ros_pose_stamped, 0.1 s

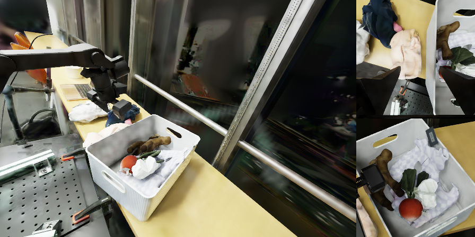R 448 141 211, 30 10 -95, 41 -91 3, 86. Camera 292 -401 545, 61 63 -48, 78 -58 22
pose: {position: {x: 0.4479, y: 0.1412, z: 0.2108}, orientation: {x: -0.964, y: -0.208, z: -0.162, w: 0.019}}
gripper: {position: 0.0856}

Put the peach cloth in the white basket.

pose: {position: {x: 0.4485, y: 0.1961, z: 0.1861}, orientation: {x: -0.966, y: -0.204, z: -0.156, w: 0.014}}
